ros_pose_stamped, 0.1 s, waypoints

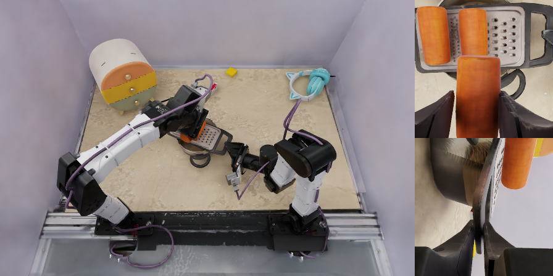R 285 -61 79, 40 89 -22, 9 20 98, 9. L 288 69 208, 52 -27 -81, -47 -88 -1, 44. Camera -161 18 974, 47 0 -88, 0 -100 0
right_pose: {position: {x: 0.2846, y: -0.0614, z: 0.0786}, orientation: {x: 0.164, y: 0.762, z: 0.612, w: 0.133}}
right_gripper: {position: 0.0092}
left_pose: {position: {x: 0.2881, y: 0.0689, z: 0.2085}, orientation: {x: 0.923, y: -0.230, z: 0.302, w: 0.071}}
left_gripper: {position: 0.0436}

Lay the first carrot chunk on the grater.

right_pose: {position: {x: 0.2850, y: -0.0618, z: 0.0785}, orientation: {x: 0.166, y: 0.762, z: 0.612, w: 0.129}}
right_gripper: {position: 0.0000}
left_pose: {position: {x: 0.3203, y: 0.0070, z: 0.1777}, orientation: {x: 0.923, y: -0.216, z: 0.312, w: 0.066}}
left_gripper: {position: 0.0000}
